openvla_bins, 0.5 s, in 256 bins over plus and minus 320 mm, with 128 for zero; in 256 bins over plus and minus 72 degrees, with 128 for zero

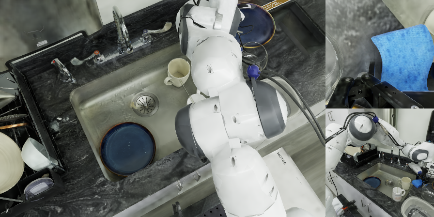R 193 -213 1153, 3 41 91, -97 -22 13, 83. Camera 999, 0 -38 -92

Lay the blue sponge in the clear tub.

128 128 128 129 128 128 240
